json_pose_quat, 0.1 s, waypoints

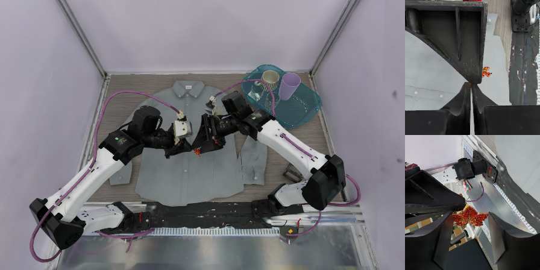R 185 -11 257, -2 88 -48, 6 -48 -88, 45. L 180 19 269, 5 -87 -50, -100 -7 1, 1. Camera -158 -7 980, 47 -3 -88, -10 -99 -2
{"right": {"position": [0.185, -0.011, 0.257], "rotation": [0.511, -0.859, -0.032, -0.005], "gripper": 0.045}, "left": {"position": [0.180, 0.019, 0.269], "rotation": [0.347, 0.634, -0.588, 0.363], "gripper": 0.001}}

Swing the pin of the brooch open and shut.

{"right": {"position": [0.189, -0.008, 0.259], "rotation": [0.632, -0.774, -0.026, -0.012], "gripper": 0.020}, "left": {"position": [0.182, 0.016, 0.271], "rotation": [0.437, 0.567, -0.522, 0.464], "gripper": 0.000}}
